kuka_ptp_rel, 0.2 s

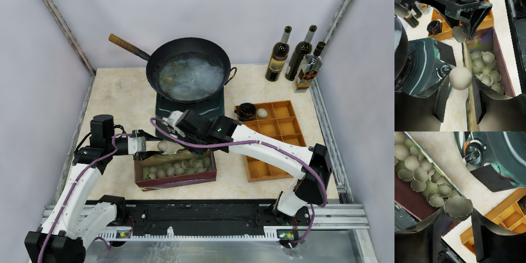R joints 62 91 86 -53 14 -2, 215 6 194, 43 36 -83, 82 -54 19, 40. L joints -7 50 41 -31 68 58, 197 132 220, 16 -96 -24, -94 -8 -32, 38. Camera -154 -25 959, 48 3 -88, 0 -100 -4

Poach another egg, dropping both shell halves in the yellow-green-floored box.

R: PTP_REL {A1 1.41, A2 -0.22, A3 -1.52, A4 0.19, A5 0.75, A6 2.90}
R: GRIP(29.1)
L: PTP_REL {A1 0.60, A2 -2.31, A3 -2.52, A4 -1.74, A5 0.27, A6 1.75}
L: GRIP(27.2)
